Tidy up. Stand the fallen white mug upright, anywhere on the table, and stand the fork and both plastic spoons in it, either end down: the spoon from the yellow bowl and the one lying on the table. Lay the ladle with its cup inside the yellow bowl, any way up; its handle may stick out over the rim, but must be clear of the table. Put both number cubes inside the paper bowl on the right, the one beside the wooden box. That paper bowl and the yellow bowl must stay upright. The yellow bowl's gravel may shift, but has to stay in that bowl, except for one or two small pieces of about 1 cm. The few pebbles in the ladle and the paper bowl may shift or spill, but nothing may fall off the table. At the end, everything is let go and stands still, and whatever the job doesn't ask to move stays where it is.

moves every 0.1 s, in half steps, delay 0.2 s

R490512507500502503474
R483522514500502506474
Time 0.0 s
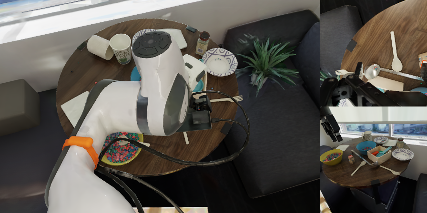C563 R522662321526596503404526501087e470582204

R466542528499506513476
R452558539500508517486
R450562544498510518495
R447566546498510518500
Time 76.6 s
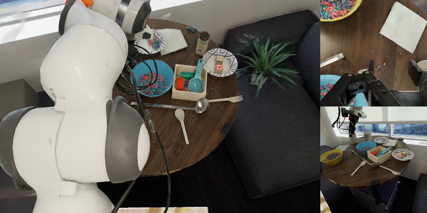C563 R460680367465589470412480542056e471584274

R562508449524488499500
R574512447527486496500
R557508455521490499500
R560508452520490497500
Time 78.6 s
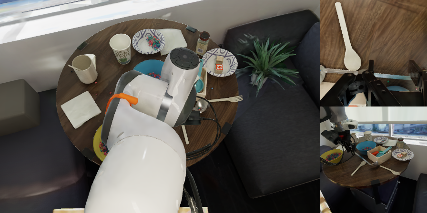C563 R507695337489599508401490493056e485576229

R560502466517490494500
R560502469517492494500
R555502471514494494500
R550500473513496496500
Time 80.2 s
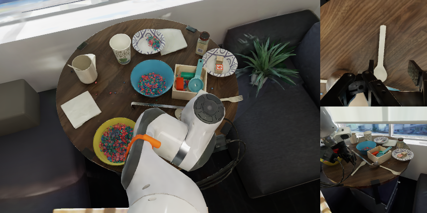C563 R523699327494597524403500478056e486578216

R514494497
R508496500
R504498501
hold
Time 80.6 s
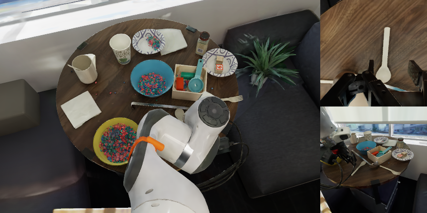C563 R525698326494596526402500479056e486578215

hold
R500510503497500500480
R500520503497498500480
R500544506497498500482
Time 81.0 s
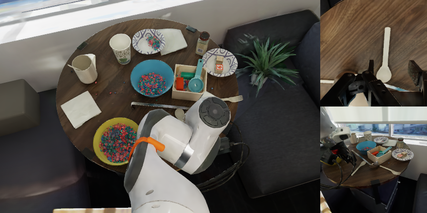C563 R525698326494596526402500480053e486578215

R499566507497498500492
R496580510
R491586511
R494576511
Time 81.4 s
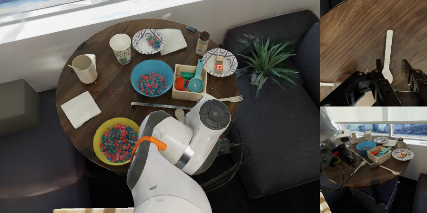C563 R526703326494596526402500478035e488578219

R496562510
R499544507
R499528507
R499518507
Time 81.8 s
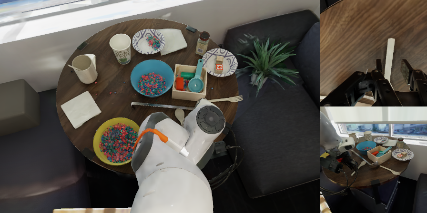C563 R525711327494597525402500478035e490577227

R499510507
R497508506
R497508506
R497508506500502500464
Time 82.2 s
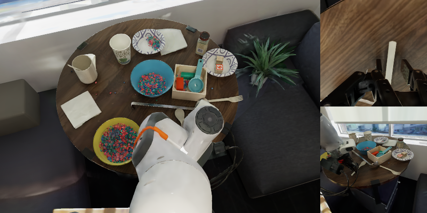C563 R525713327494597524403500478035e490577230

R499508504500502500464
R500508503500500500467
R501506501500500500476
R501502501500500500485
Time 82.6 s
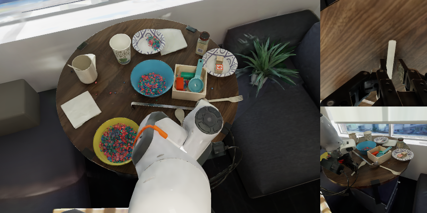C563 R525713327494597525402500478014e490576231

R500502500500500500491
R501500499500500500491
R501500499500500500491
R501500499
R501500499
R501500499
hold
R500500494
R501498490
R503492477
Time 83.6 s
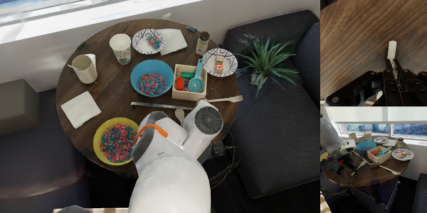C563 R525713328494597525402500478001e490576231

R504486467
R504466462
R500500500
R500500500500500500500
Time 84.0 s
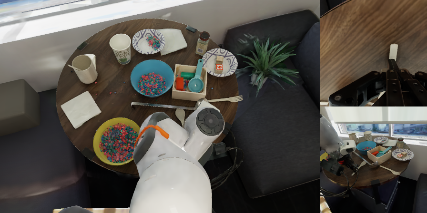C563 R527713325495597525402501479000e490576231

R496504504
hold
R500498503
hold
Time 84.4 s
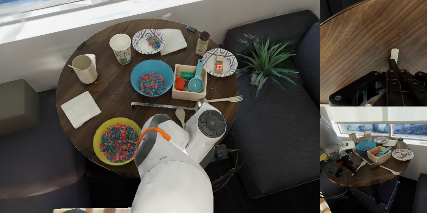C563 R527714325495597525402500479000e490576230

R500496503500500500536
R500496503500500500536
R500494503500500500533
R497492503500500500525
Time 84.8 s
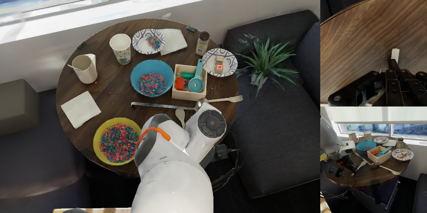C563 R528714325495597525402501479011e490576230

R494492506500500500516
R491490511500500500508
R490494513
R489498517
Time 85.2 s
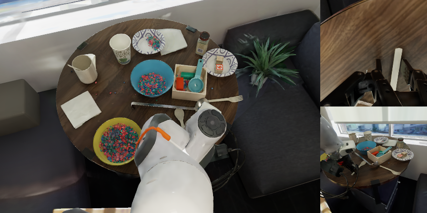C563 R527713326495597525402501478036e490576231

R490504513
R493508513
R497508508
R500506506
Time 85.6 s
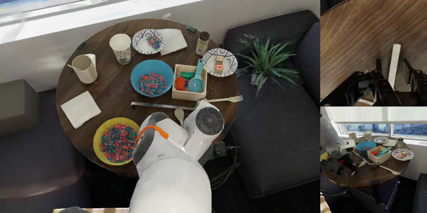C563 R526714327495597525403501477036e490576232

R501504504
R503500503
R501498504
R501498504
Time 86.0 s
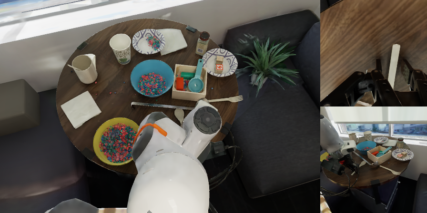C563 R526715327496597524403501477036e490576233

R501498504501502504464
R501498504501502501464
R501498501501500501467
R500498500500498500476
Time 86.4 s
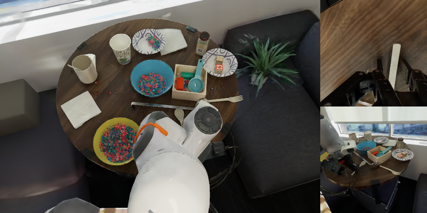C563 R526715328495597525402500479024e490576234

R499500499500498500485
R499500499500498500490
R499500499500498500490
R499500499500498500490
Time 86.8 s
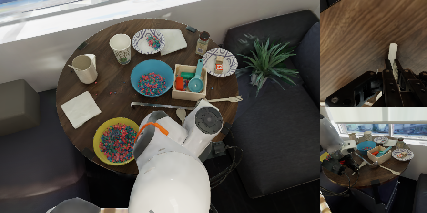C563 R526714328495597525402501479010e490576234

hold
hold
hold
hold
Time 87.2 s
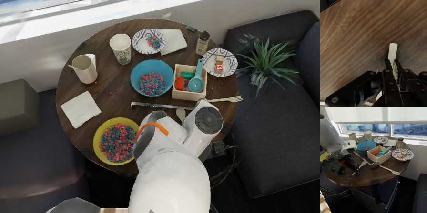C563 R526714328495597525402501478009e490576233

R500498494
R501496490
R503490480
R506482469
R506464463
R499446462
R492424469
R489410474
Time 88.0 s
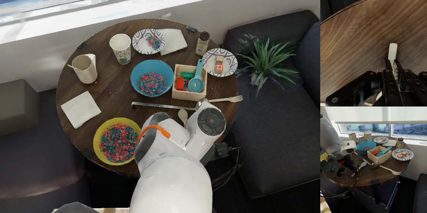C563 R529713325496597524403501477009e489577229

R487418479
R490430482
R494454483
R496472484
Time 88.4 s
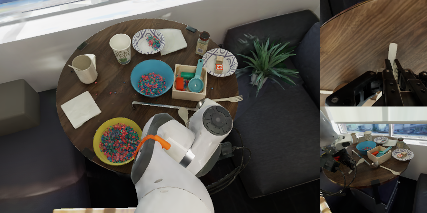C563 R528702324494596526403500476009e487578219

R499484484496506499490
R499492484496506499490
R499492484496504499490
R499492484496504499490
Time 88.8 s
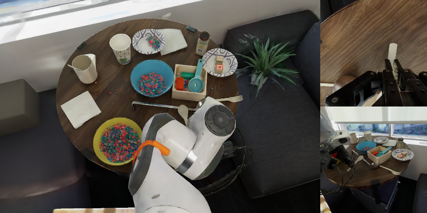C563 R527700323493596527403500477009e486579214

R499492487
R499494493
R499496496
R497500497
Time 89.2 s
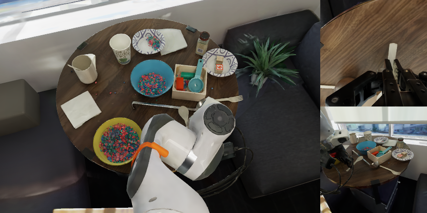C563 R528699322495597525402500478009e485579213

R496504499
R496504499
R497504500
hold
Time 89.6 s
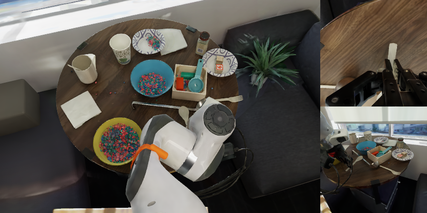C563 R527699321494597525402500478009e485579212

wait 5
R501486501497504503490
R501472501493506504490
R487446510484514513490
R476424518476522518490
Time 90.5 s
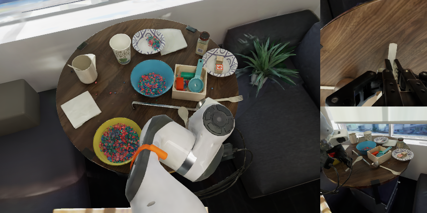C563 R527698321494597524402499479009e484579212

R455424534474524523490
R438434548474524523490
R426450556474522523490
R419466560474522523490
